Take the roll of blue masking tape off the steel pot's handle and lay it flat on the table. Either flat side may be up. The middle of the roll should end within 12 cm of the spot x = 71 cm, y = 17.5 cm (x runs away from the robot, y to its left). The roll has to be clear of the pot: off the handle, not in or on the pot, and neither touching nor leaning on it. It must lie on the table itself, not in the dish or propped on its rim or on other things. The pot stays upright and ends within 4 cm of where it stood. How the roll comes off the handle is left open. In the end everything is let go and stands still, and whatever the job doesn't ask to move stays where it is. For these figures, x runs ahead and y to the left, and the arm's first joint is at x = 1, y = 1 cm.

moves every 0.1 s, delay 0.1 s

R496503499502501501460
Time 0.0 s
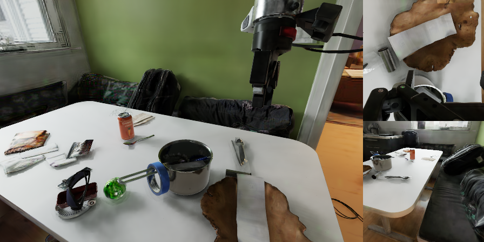C526 R544539341491597476443475422088e643430295

R491505498503502501460
R480512496508504503460
R470519493512507504470
R463525491516509504480
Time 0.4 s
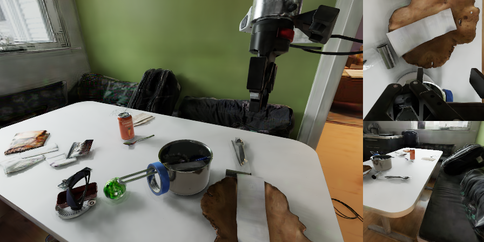C526 R541540341489597479442477422061e642430295

R461528490518510504489
R466525492516509503500
R465525493516509504500
R464524495516509505500
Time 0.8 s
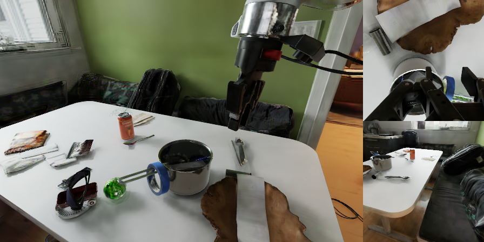C526 R530547337484599496437487424045e637431296

R466522496515508505500
R464524495514509506500
R462526495515510508500
R467522496512509507500
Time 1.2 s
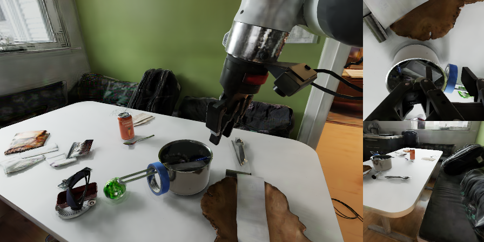C526 R519555336479596517430497429045e630433299

R465525496511509510500
R464525499511510512500
R470520502508508511500
R471522503507509512500
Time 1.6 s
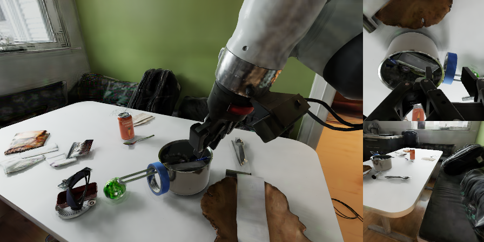C526 R511562334472591530424499434045e622436303

R477516504505507510500
R475517505506508513500
R479514504505506511500
R483509502503504508500
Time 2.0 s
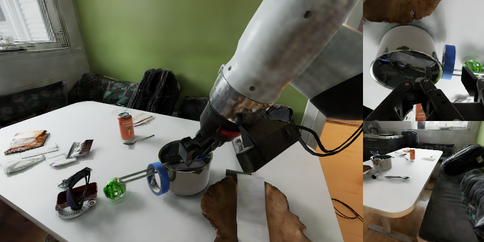C526 R506566335467587537421495439045e616439305

R481513502504505509500
R478514503505505511500
R477517504507506512500
R482515504505505509500
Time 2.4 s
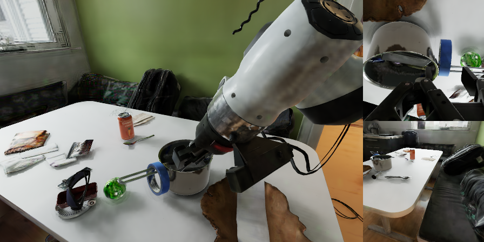C526 R502571335460581543418490443045e610442305

R483513505505505508500
R484510505505505508500
R485507506506505507500
R486507505505504507500
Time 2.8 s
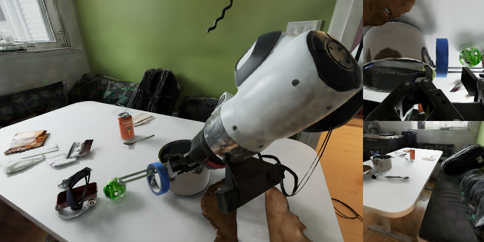C526 R499574335457577547417486446045e606445304

R487506505505504506500
R489504505504503505500
R490505505504502505500
R490505505504502505500
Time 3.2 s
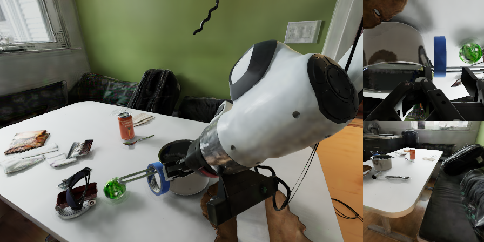C526 R496577335455573551416484449045e603447304

R491504504504502505500
R493503504503502503500
R494501503502501502500
R495499503
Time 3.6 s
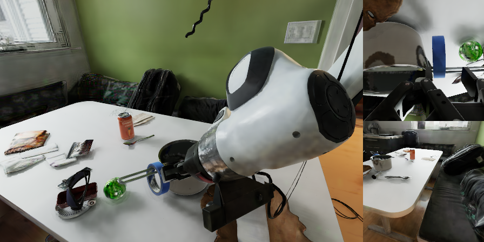C526 R495578335454571553415482450045e601448304

R496498504
R497499503
R497499503
R498500501
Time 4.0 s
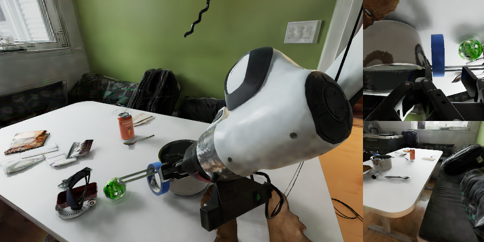C526 R494578336454571553415482450045e601449304

hold
hold
hold
hold
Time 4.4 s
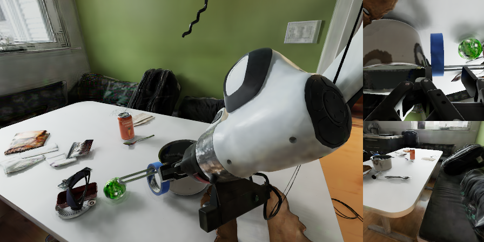C526 R494578336453570554415482450045e600449303

hold
R499504500
R498509500
R496520500500501500500
R493530500500502500500
R490535502
R487536503
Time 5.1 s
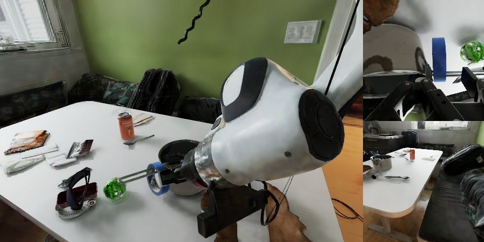C526 R493584336454570555415482451045e597452304

R484532508
R484526511
R486518511
R488514511
